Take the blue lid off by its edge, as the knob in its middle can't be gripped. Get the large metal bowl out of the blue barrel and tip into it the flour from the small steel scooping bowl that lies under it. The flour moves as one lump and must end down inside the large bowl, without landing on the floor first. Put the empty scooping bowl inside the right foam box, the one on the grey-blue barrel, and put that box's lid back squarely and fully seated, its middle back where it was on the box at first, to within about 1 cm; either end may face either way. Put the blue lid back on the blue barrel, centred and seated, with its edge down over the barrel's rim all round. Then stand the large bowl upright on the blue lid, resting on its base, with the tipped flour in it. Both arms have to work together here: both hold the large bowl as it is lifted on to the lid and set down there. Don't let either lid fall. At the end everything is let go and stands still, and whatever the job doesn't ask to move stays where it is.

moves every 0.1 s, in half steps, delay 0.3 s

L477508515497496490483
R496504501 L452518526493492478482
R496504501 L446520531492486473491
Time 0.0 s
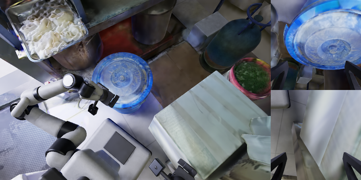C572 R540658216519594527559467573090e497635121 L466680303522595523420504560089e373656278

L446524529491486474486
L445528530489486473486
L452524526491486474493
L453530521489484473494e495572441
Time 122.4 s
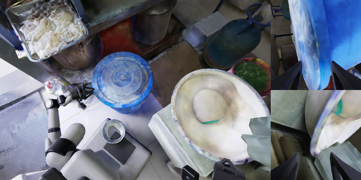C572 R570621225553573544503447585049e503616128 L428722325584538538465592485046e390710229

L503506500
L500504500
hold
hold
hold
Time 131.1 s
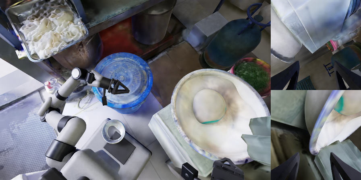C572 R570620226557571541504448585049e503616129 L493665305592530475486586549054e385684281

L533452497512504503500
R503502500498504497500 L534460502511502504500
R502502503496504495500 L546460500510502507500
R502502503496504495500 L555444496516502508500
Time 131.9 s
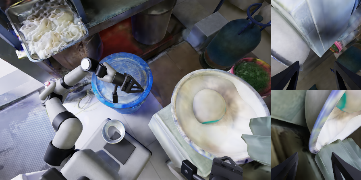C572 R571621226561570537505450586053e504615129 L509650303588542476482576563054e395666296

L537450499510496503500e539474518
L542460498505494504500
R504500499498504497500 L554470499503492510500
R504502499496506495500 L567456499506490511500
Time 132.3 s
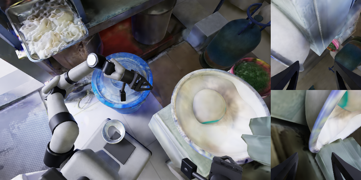C572 R571621227563570534506451587053e504614130 L519643304586548481474571565054e403658301

L542456496508494504500
L542462496506492505500
R504498499499504496500 L556470500504490512500
R506500501499506496500 L564466501504490512500
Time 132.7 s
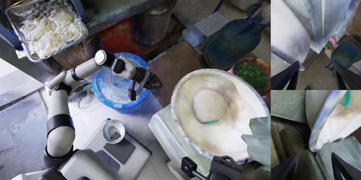C572 R571621227565569532507452588053e504613130 L529638305583554487466568565054e413651303

L542458493506494505500
R501500502498502497500 L534468494505494504500
L533480497502494506500
R501502502499504498500 L533482500502494506500
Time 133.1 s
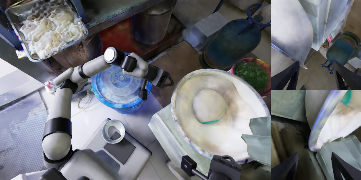C572 R572621227567568531508453588053e504613130 L538634305579560494457563564054e422645304

L526482495502496506500
L521478494
R502500499498502497500 L516484495501498502500e523494497
L513490497
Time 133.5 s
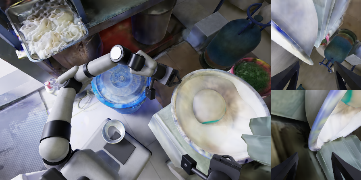C572 R572621227568568529509453588053e504613131 L544632307577564499451560563054e429641304

L513492497501498502500
L513492500
L513488497502498503500
R501500502 L510488497
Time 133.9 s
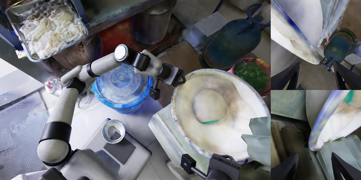C572 R572621227569567528509454588053e504612131 L547630306576566500449559563054e433639303

L506492495
L502494496
hold
hold
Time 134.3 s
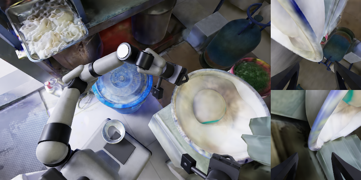C572 R572621227569567528509454588053e504612131 L549629307575566501448558563054e435638303

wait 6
R513514507 L517512502
R525526513502500499500 L534524504502498499500
R531534514 L539532505
R529528511 L533524497
R524520509 L527522502
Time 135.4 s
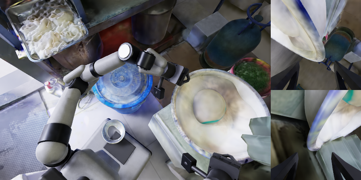C572 R574623228569566528509454588053e505611132 L551630307574567504446556563054e437638302

R516510505 L516514501
R512510503 L513510500
R514508505 L511510501
R517510502 L514514502
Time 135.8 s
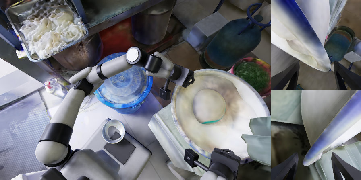C572 R578628230569567528509454588053e506610134 L557634307574567504446556563054e442640301

R514510502 L511514501
R512508503 L510512500
R512508503 L510512500
R512508503 L511514501
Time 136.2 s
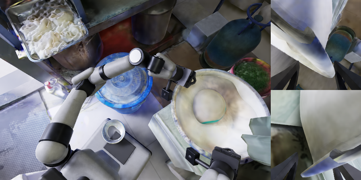C572 R580630231569567528509454588053e507609135 L559635307575566504447557563054e443640301

R511504501 L511514501
R507502500503500500477 L507514502500500500476
R504500499503500500477 L504514502501500502476
R503500498501502502487 L504514502500500503487
